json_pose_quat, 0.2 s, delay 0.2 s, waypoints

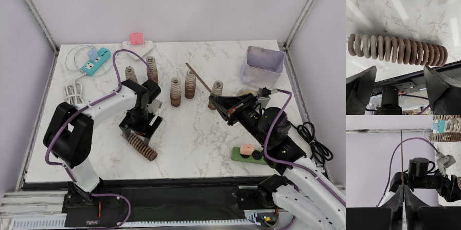R 237 -102 301, 81 58 -1, -1 -1 -100, 3. L 207 160 70, -5 1 -100, -44 -90 1, 76. Camera -184 15 936, 49 1 -87, 2 -100 -1
{"right": {"position": [0.237, -0.102, 0.301], "rotation": [0.624, -0.633, 0.326, -0.322], "gripper": 0.003}, "left": {"position": [0.207, 0.160, 0.070], "rotation": [0.000, -0.974, 0.224, 0.028], "gripper": 0.076}}

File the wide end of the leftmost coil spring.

{"right": {"position": [0.237, -0.102, 0.300], "rotation": [0.624, -0.631, 0.328, -0.324], "gripper": 0.000}, "left": {"position": [0.220, 0.165, 0.072], "rotation": [-0.042, -0.970, -0.225, 0.087]}}
